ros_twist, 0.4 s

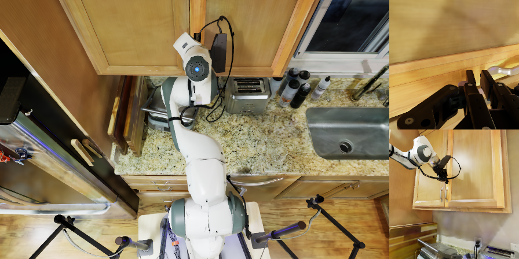R 631 -53 700, 82 -11 -56, -55 7 -83, 11. Camera -130 57 1438, 46 -6 -88, -13 -99 0

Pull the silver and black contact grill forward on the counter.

twist: {linear: {x: -0.104, y: 0.094, z: -0.138}, angular: {x: 0.22, y: 0.01, z: 0.16}}
gripper: {position: 0.051}
